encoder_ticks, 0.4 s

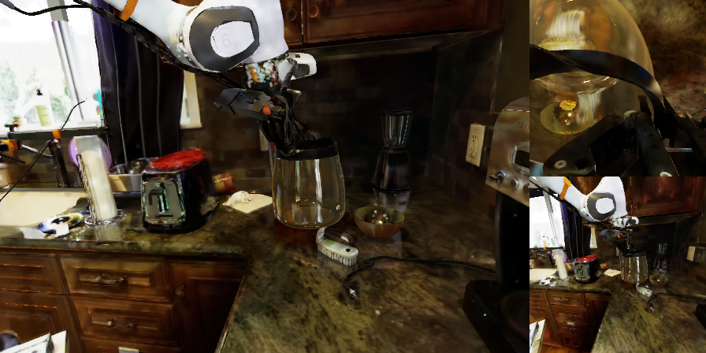R joints 5 -6 1 -125 13 139 -10, 597 93 244, 32 19 -93, -16 98 15, 11. Camera 232 -404 369, 50 82 -27, 84 -54 -6
2104,1976,2064,627,2198,3633,1931,11

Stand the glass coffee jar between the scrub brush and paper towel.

2141,2219,2102,928,2204,3553,1880,0
